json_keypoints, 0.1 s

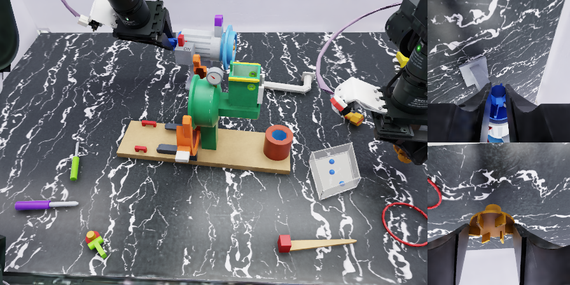R 282 -312 67, 0 0 -100, 100 -9 0, 57. L 529 145 108, 50 -7 -86, 85 -12 50, 18. Camera -104 -8 483, 67 5 -74, 6 -100 -2
{"right": {"points": [281.7, -312.0, 187.0, 243.4, -308.7, 66.9, 320.5, -315.9, 67.1]}, "left": {"points": [469.3, 152.8, 211.1, 545.7, 142.3, 117.2, 512.9, 147.0, 97.8]}}

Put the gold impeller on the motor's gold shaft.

{"right": {"points": [279.4, -313.3, 191.5, 266.5, -308.8, 70.9, 302.9, -310.8, 72.4]}, "left": {"points": [468.6, 150.1, 210.6, 536.6, 139.4, 111.8, 519.5, 141.9, 101.7]}}
